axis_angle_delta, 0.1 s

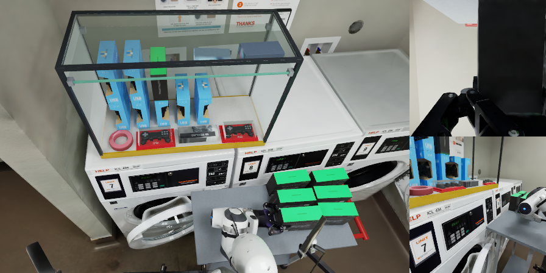R 344 -470 -85, 1 -99 -14, 100 1 -2, 60. Camera 4 -12 1028, 58 -8 -81, -5 -100 7

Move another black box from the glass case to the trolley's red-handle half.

position: 1.2 0.0 0.2; rotation: 0.11 -0.68 0.73 1.5; gripper: 2.0
